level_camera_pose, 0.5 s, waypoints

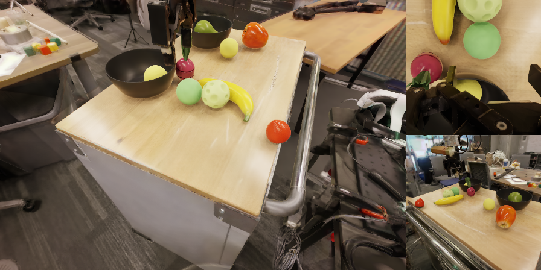R -48 185 391, 0 100 -3, -30 -3 -95, 84. Camera 300, 0 73 68, 100 0 0
R488546348500600497470497405084

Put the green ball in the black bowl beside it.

R492568346501600500475500403085
